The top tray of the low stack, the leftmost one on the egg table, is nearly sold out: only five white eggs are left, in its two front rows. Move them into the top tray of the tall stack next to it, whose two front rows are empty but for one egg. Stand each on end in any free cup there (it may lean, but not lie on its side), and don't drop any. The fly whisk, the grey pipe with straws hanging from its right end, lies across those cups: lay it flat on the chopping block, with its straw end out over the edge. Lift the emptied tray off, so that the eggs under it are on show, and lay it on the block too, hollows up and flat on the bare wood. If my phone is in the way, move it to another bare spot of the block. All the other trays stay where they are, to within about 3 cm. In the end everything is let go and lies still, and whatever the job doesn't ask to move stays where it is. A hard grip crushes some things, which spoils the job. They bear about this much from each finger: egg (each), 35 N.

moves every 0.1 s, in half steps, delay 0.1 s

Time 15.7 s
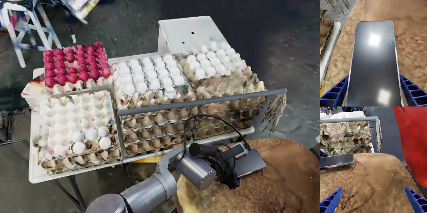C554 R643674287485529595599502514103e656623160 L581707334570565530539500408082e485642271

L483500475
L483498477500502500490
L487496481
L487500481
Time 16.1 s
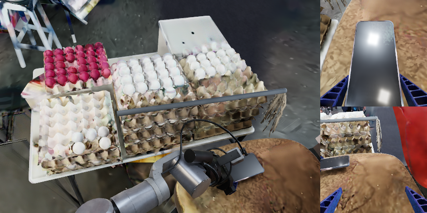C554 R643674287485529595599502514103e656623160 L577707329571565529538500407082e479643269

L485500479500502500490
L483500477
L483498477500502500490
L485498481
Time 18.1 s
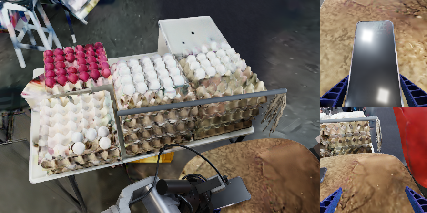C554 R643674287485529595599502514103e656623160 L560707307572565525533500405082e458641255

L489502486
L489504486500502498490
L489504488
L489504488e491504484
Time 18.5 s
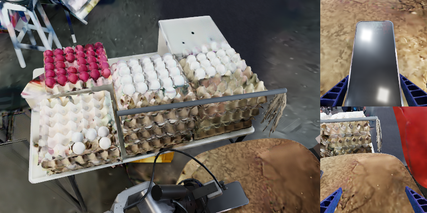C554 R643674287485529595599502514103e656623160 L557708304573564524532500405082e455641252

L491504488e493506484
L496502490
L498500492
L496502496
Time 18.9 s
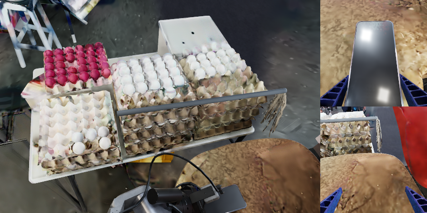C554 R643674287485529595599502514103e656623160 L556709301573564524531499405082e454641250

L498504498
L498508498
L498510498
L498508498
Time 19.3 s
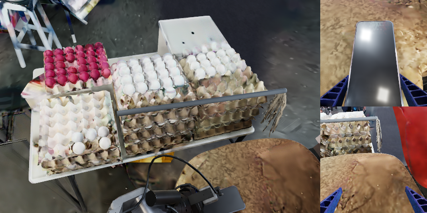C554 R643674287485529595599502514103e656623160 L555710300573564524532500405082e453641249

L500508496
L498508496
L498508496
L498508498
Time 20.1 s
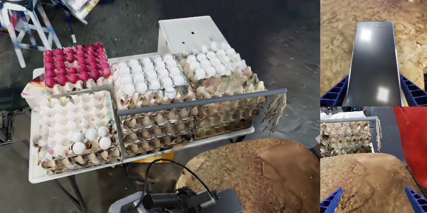C554 R643674287485529595599502514103e656623160 L554714299573564524532500405082e453642248

hold
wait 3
L500500500500502500515
L500498500500502500515
L496472504502500502512
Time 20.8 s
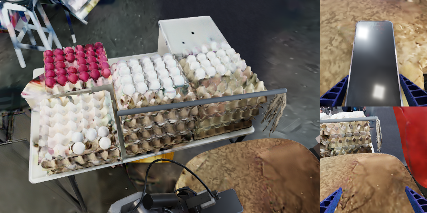C554 R643674287485529595599502514103e656623160 L554714299573564523531499405089e453642248

L496448506
L491428530506500506495
L482420553511502514495
L477426571517502517489
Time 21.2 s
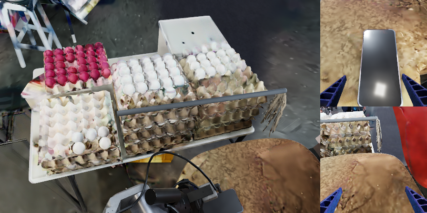C554 R643674287485529595599502514103e656623160 L552703303570567525532503405093e451638250

L476440577519500519491
L474448579519500521487
L474446579519500523491
L470448581519500523488e518478533
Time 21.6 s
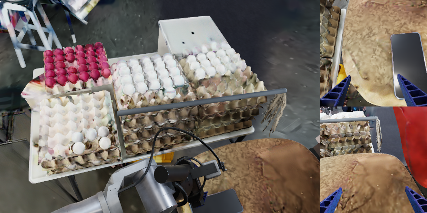C554 R643674287485529595599502514103e656623160 L547691319560572534530519407077e452630258

L472446581519500521491e520480533
L474448581519498521487
L474446579519500521491
L477454571515500519490
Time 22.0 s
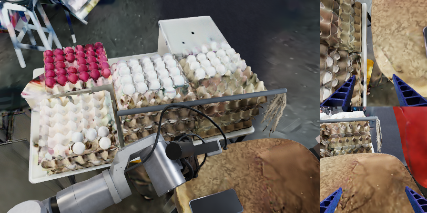C554 R643674287485529595599502514103e656623160 L541680336547576545526537411061e456626266

L479460565513500517494
L486472547509500512493
L489482531504500506495
L493490524504502506500
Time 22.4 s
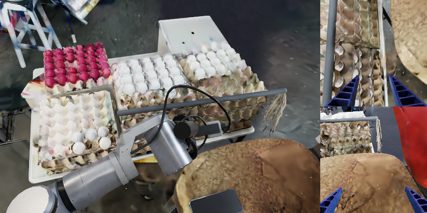C554 R643674287485529595599502514103e656623160 L537673347540576552523546414051e460621271

L493490524504500506500
L493490520
L493490520502500504500
L495490524
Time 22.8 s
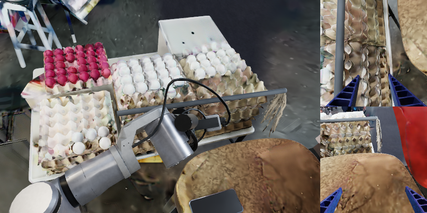C554 R643674287485529595599502514103e656623160 L535671352537576554521549416050e462620272

L495490526502502504500
L493490526
L497492520500500504500
L497492520502500504495
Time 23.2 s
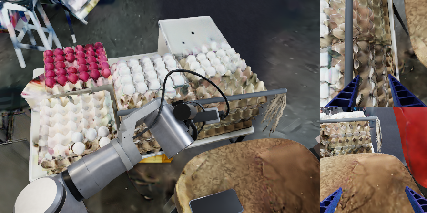C554 R643674287485529595599502514103e656623160 L534669357536576555520551416050e464619274

L497492520502502502495e512504505
L495494522
L495494520
L497494518
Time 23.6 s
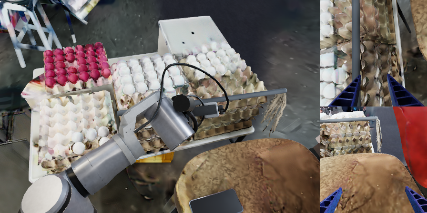C554 R643674287485529595599502514103e656623160 L533668362535576555519552417045e466619275

L499492516502500502500
L501494512
L500496510
L498496510
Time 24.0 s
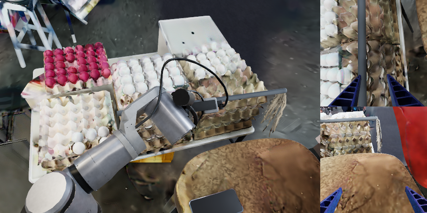C554 R643674287485529595599502514103e656623160 L533666365534575556519553417045e468618277

L500496510
L500496510
L500498510
L500498508
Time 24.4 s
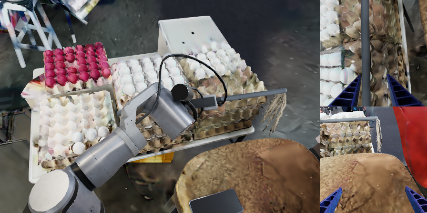C554 R643674287485529595599502514103e656623160 L532666367534575556519553417045e469618277

L500496508
L500496508
L502496508
L502496508
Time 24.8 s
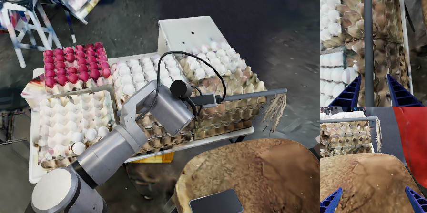C554 R643674287485529595599502514103e656623160 L532666369534575556519553417045e470617278

L500496510
L500496510
L500496508
L502498504
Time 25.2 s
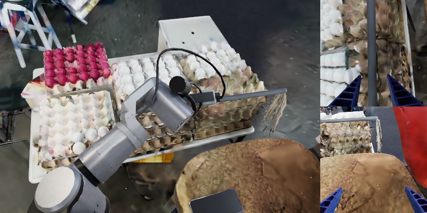C554 R643674287485529595599502514103e656623160 L532665371534576556519553417045e471617279

hold
L504498500
hold
hold
hold
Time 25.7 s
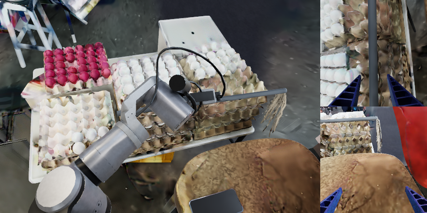C554 R643674287485529595599502514103e656623160 L532665371534575556519553417045e472617279

hold
hold
L502508508
L507516514
L507520514
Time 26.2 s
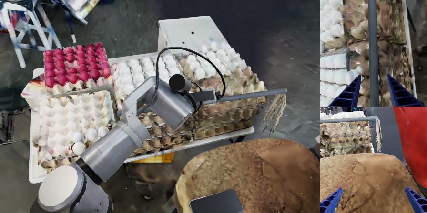C554 R643674287485529595599502514103e656623160 L533666372534575556519553417045e473617279

L503514512
L501512512
L503512512
L504514510
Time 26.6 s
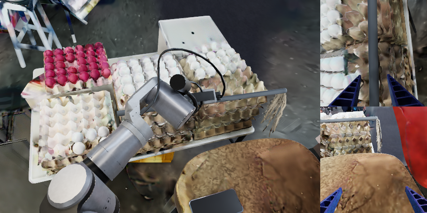C554 R643674287485529595599502514103e656623160 L534669374534575556519553417045e476618280

L502512510
L502510510
L500508508
L502506506
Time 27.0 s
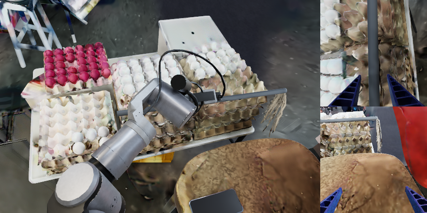C554 R643674287485529595599502514103e656623160 L535671376534575556519553417045e478619281

L502506506
L502506506
L500508506
L500508506
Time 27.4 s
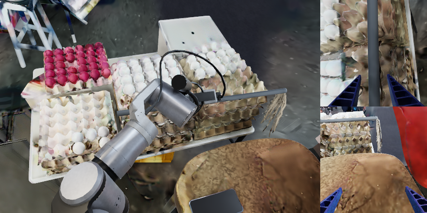C554 R643674287485529595599502514103e656623160 L535673377534575556519553417045e480619281

L502508506
L502506506
L502506506
L502506506
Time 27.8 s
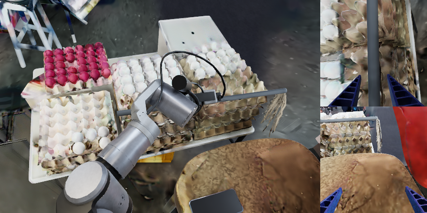C554 R643674287485529595599502514103e656623160 L536674378534575556519553417045e482620282

L502508506
L502506504
L500504502500500500460
L500502502500500500460
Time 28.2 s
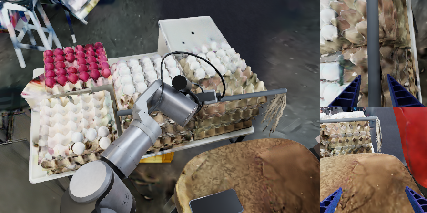C554 R643674287485529595599502514103e656623160 L536676379534575556519553417037e483620282

L500500500500500500471e498488502
L496500500500500502482e496488502
L496500500500500502482
L496500500500500500482
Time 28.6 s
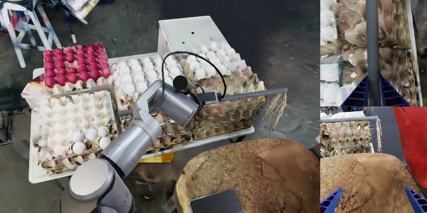C554 R643674287485529595599502514103e656623160 L537676379534575556518553417020e483619282

hold
hold
hold
hold
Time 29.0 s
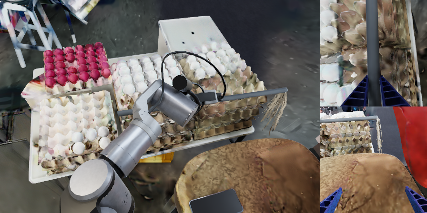C554 R643674287485529595599502514103e656623160 L537676379535575556518553417020e483619282

hold
L498486496
L500470490
L507454488
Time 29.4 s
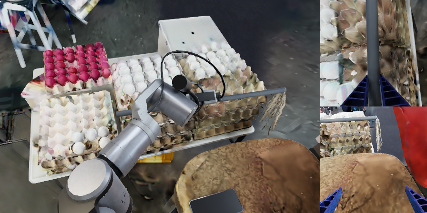C554 R643674287485529595599502514103e656623160 L536674379534576556519552417020e482618282

L515446485
L512466493
L510486500
L506496500
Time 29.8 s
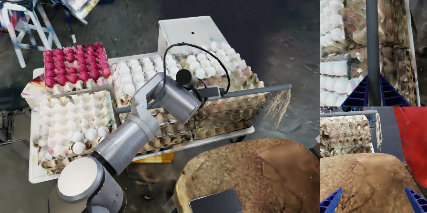C554 R643674287485529595599502514103e656623160 L536667377534576556519553417020e479615282

L506496500
L506496500
L506498500
L506498498
L504498498
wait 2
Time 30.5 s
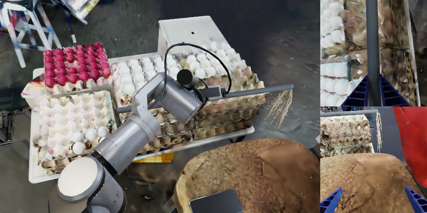C554 R643674287485529595599502514103e656623160 L537667376535575556518553417020e479615282

hold
L506500492500498500490
L513502481500494500490
L519504475
L519506475500496502490
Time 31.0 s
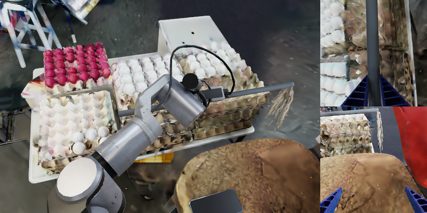C554 R643674287485529595599502514103e656623160 L539667374533575557521553418020e479616282

L513504481
L515504479498498500490
L515504477498496500490
L517504475500496502490
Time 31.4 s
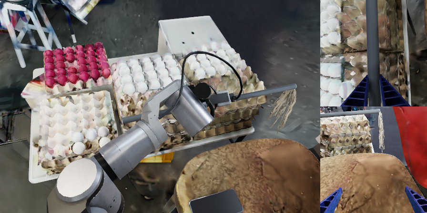C554 R643674287485529595599502514103e656623160 L542667370531575558524553418020e478616282

L519506473500496502490
L521506475500496500490
L521506477500496500490
L519506475500496500490
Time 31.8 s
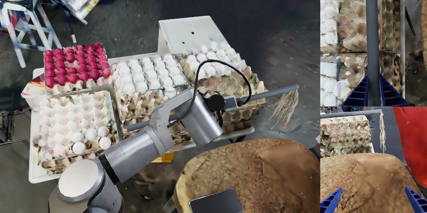C554 R643674287485529595599502514103e656623160 L545667366528575559527553420020e479617282

L519506473500496500490
L519506475498496502490
L521504477498498502490
L521500477500496500490
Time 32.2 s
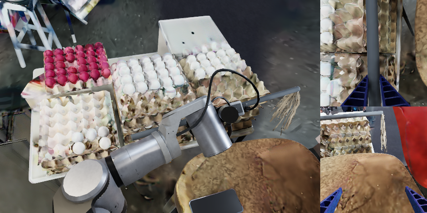C554 R643674287485529595599502514103e656623160 L549668361526576560530553421020e480618282

L519502477
L521504475500496500490
L519504475
L521504475500498500490
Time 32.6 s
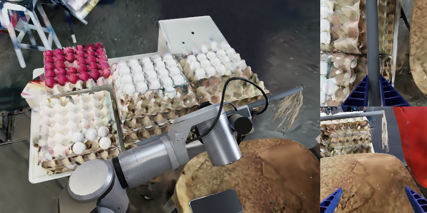C554 R643674287485529595599502514103e656623160 L552668357523576561534553422020e482619282

L517504477500496500490
L519504477500496500490
L521504477500496502490
L521504475500496502490e522516499
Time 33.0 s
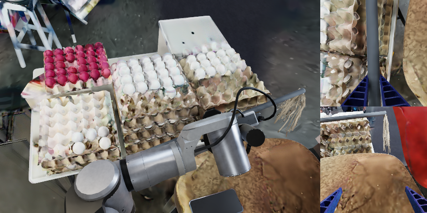C554 R643674287485529595599502514103e656623160 L556669352521576562537553423020e485621282

L521504477500496500490e518516499
L517508477500496498490
L515510479500496500490
L519514475500496502490
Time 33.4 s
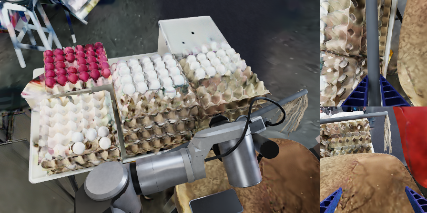C554 R643674287485529595599502514103e656623160 L559669348519575563539553425020e488623282

L519514475500496500490
L517512479500496500490
L513516481
L515522481500498500490
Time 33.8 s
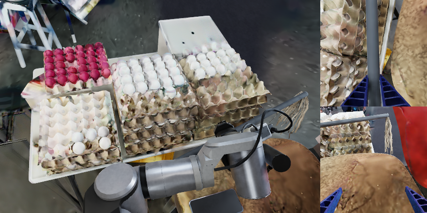C554 R643674287485529595599502514103e656623160 L563672344516575564542553427020e492625282

L513524481498496500490
L513524481
L509520486500496502490
L505524488
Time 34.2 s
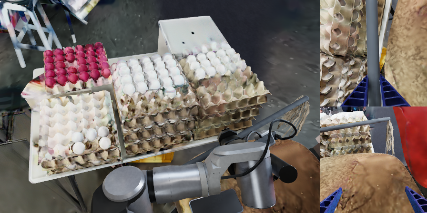C554 R643674287485529595599502514103e656623160 L565676340515575564544553427020e495628281

L507530488
L506532490500498500490
L508530490
L508528490
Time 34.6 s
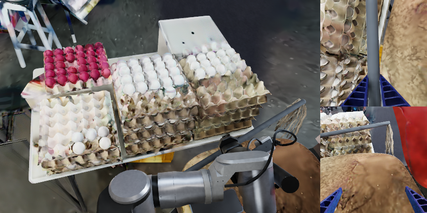C554 R643674287485529595599502514103e656623160 L567681338514575565545553428020e497630280

L504528494
L502532496498498500490
L502532496
L504532494
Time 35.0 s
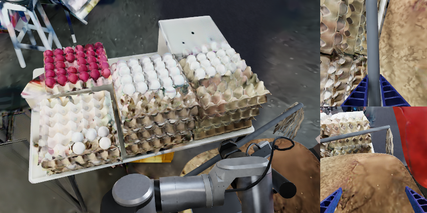C554 R643674287485529595599502514103e656623160 L567686337513575564546553429020e498633279

L502530496
L500530498
L500530498
L500532498
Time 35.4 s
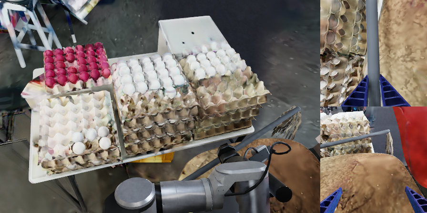C554 R643674287485529595599502514103e656623160 L568692337513575564546553429020e498635278

L500534498
L500532498
L500530496
L500528498
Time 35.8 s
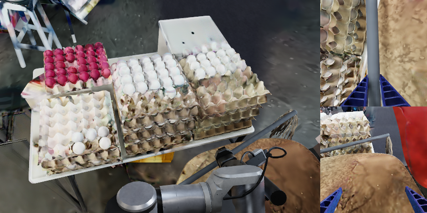C554 R643674287485529595599502514103e656623160 L568698337513576564546553429020e499637276

L500528498
L500526498
L500522498
L500520498
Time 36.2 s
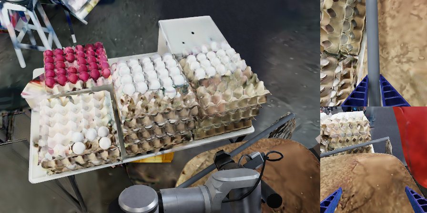C554 R643674287485529595599502514103e656623160 L568703337513576564546553429020e499639275

L502518498
L500516498
L500516498
L500516498
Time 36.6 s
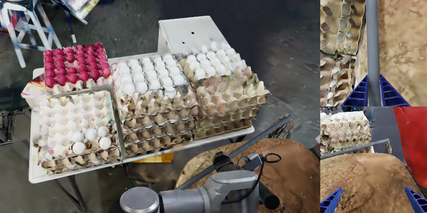C554 R643674287485529595599502514103e656623160 L568706337513576564546553429020e500640274

L502514496
L500512498
L502512498
L500512498
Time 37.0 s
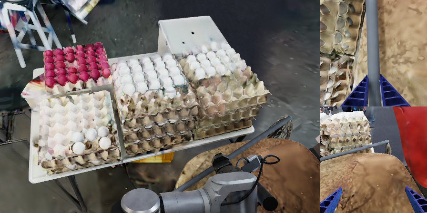C554 R643674287485529595599502514103e656623160 L568708337513576564546553429020e500641274

L502512498
L500514498
L502512498
L500512498
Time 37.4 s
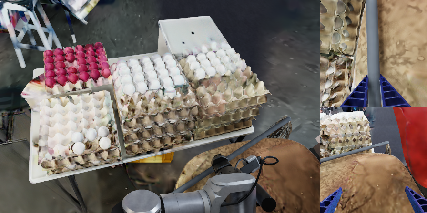C554 R643674287485529595599502514103e656623160 L568710337513576564546553429020e501642273

L502512498
L500514498
L500512496
L500506498
